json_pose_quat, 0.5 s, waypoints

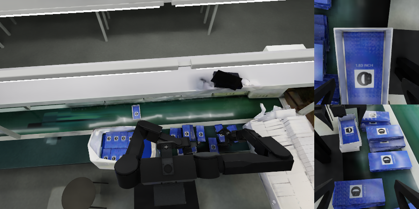R 224 -408 157, 14 76 -63, 98 -19 0, 85. L 194 -187 67, 0 -20 -98, -100 -6 1, 92. Camera -136 45 1374, 49 -2 -87, -8 -100 -2
{"right": {"position": [0.224, -0.408, 0.157], "rotation": [0.272, -0.696, -0.577, -0.330], "gripper": 0.085}, "left": {"position": [0.194, -0.187, 0.067], "rotation": [0.071, 0.724, -0.683, 0.070], "gripper": 0.092}}

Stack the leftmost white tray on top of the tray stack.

{"right": {"position": [0.225, -0.408, 0.156], "rotation": [0.271, -0.696, -0.578, -0.330]}, "left": {"position": [0.268, -0.148, 0.134], "rotation": [0.071, 0.757, -0.645, 0.083], "gripper": 0.093}}
